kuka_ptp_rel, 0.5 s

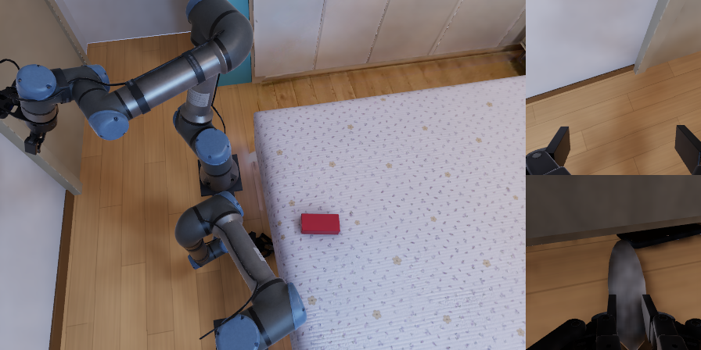R joints 21 -195 -74 -62 38 158, 206 113 -506, 93 -23 -30, -26 -97 -4, 24. L joints 117 -70 -110 -70 69 41, -480 314 365, -44 17 -88, 33 94 2, 88. Camera 58 -365 1228, 8 46 -88, 99 -17 0

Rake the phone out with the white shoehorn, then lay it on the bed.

R: PTP_REL {A1 0.08, A2 0.06, A3 0.83, A4 -2.15, A5 1.95, A6 1.44}
R: GRIP(0.3)
L: GRIP(87.6)
